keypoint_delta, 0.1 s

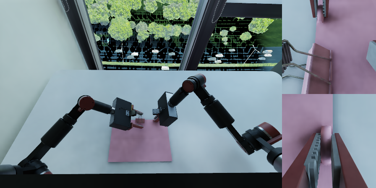R 87 660 338, -34 94 0, 0 0 100, 9. L 0 644 325, 82 57 0, 0 -1 -100, 70. Base. Head 0 52. Camera 684, 0 79 61, 100 -1 0

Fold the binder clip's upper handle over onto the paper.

R500500500500500509500500492 L501487481500500499500500499 B500500500 E500499
